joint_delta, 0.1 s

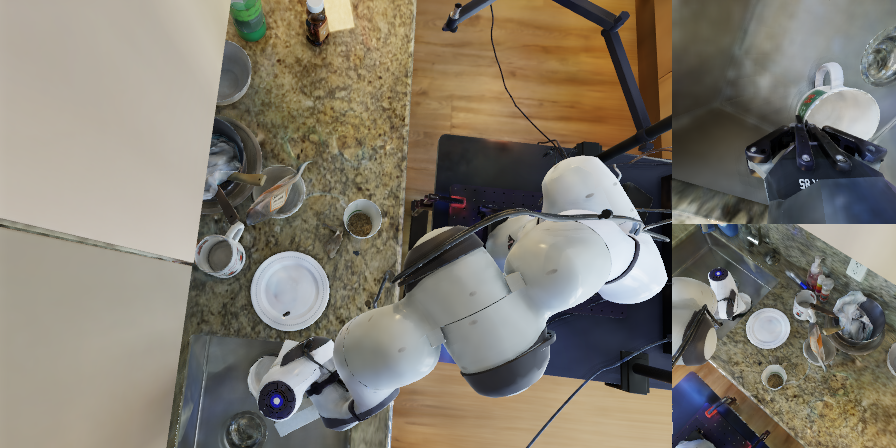R joints 30 51 4 -104 -7 156 97, 523 355 73, 2 2 -100, 86 51 3, 4. Camera 431 149 1181, 1 -16 -99, -99 -10 0

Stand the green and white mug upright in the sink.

R506496493493502519504496
